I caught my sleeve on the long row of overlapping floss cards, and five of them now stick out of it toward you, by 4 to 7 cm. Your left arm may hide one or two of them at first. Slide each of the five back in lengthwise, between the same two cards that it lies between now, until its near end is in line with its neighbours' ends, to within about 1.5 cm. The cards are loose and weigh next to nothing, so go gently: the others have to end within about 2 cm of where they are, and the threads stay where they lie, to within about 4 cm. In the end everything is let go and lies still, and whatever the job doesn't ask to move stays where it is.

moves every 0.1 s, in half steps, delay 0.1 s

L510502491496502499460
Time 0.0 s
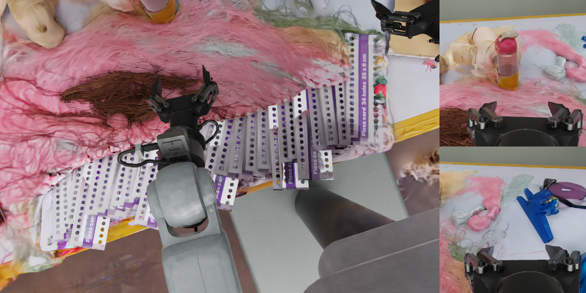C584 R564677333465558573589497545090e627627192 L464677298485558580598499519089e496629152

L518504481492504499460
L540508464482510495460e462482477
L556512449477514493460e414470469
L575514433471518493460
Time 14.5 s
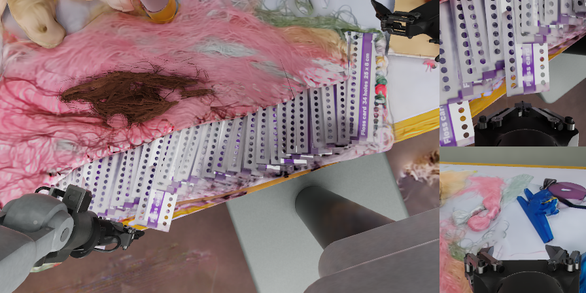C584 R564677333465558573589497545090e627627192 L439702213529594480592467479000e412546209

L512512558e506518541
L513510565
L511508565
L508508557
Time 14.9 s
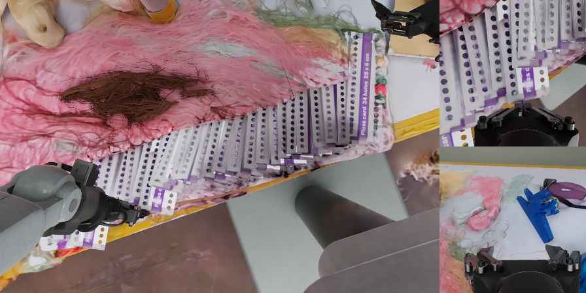C584 R564677333465558573589497545090e627627192 L441704224529594480592467479000e413549216

L509508549
L501498515e509496527
L494490489e503484508
L481480460
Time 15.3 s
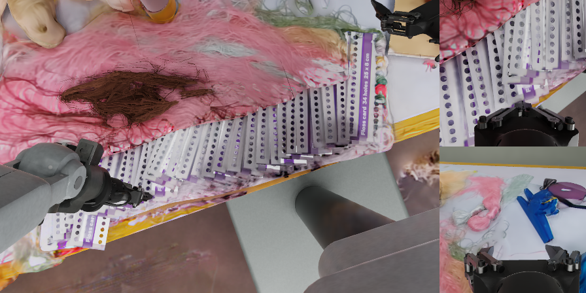C584 R564677333465558573589497545090e627627192 L442704231529594480592467479000e415549221

L478472451
L455470433
L436472422
L414482413
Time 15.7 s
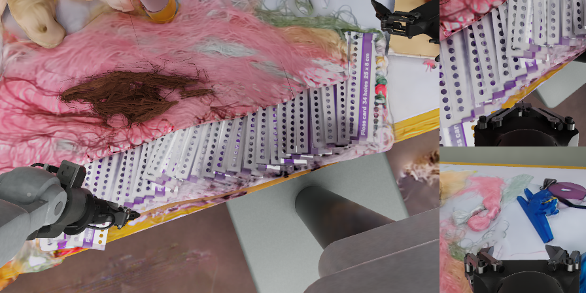C584 R564677333465558573589497545090e627627192 L435699220529594480592467478000e413544213

L402488415e491498406
L389496421e492514405
L388506429
L398512454
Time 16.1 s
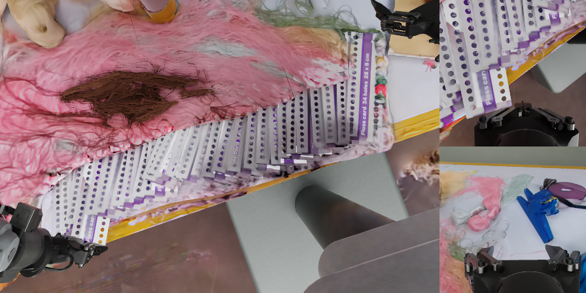C584 R564677333465558573589497545090e627627192 L416697203530593480592466478000e412544197

L413518464e497538473
L444516485e499536476
L462512498
L483506504
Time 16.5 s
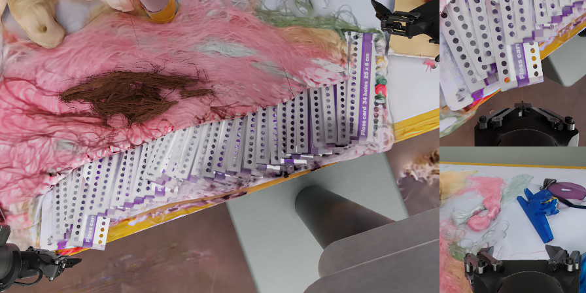C584 R564677333465558573589497545090e627627192 L402700197529594480592467479000e411549193

L493502502
hold
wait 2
L503502510
L506504517
